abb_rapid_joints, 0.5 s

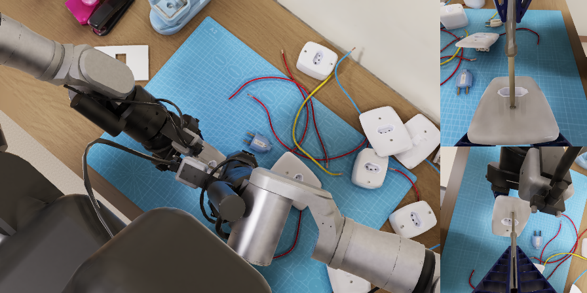R joints -86 -40 81 -128 -62 67 -86, 247 51 170, 8 39 -92, 94 28 20, 10. L joints -49 75 -91 -111 -22 -14 27, 244 102 72, 8 -79 -61, -100 -10 0, 36. Camera 152 -17 1127, 14 11 -98, 64 -77 0
T_ROB_R: MoveAbsJ [-85.5,-39.9,80.5,-128.0,-62.4,67.0,-86.3], vmax, fine, tool0;
T_ROB_R: g_MoveTo 9.6;
T_ROB_L: MoveAbsJ [-49.3,75.2,-91.4,-110.9,-22.4,-14.0,26.7], vmax, fine, tool0;
T_ROB_L: g_MoveTo 36.5;

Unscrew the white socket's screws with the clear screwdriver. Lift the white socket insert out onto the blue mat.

T_ROB_R: MoveAbsJ [-84.5,-41.1,87.3,-138.0,-42.0,69.1,-90.4], vmax, fine, tool0;
T_ROB_R: g_MoveTo 0.0;
T_ROB_L: MoveAbsJ [-49.3,75.2,-91.3,-110.8,-22.4,-14.0,26.7], vmax, fine, tool0;
T_ROB_L: g_MoveTo 19.5;
